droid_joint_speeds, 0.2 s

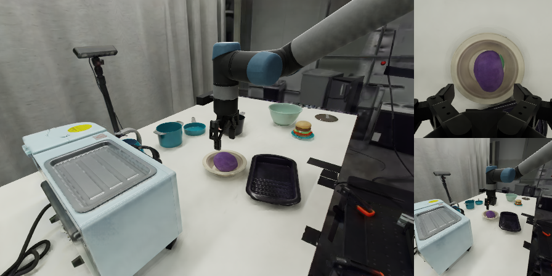R joints -197 -72 104 -122 -90 -14, 577 -38 118, 0 0 -100, -5 -100 0, 85. Camera 288 501 446, 50 -74 -45, -84 -54 -3

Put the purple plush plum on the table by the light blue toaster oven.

[0.00, 0.00, 0.00, 0.02, -0.02, 0.01, 0.00]
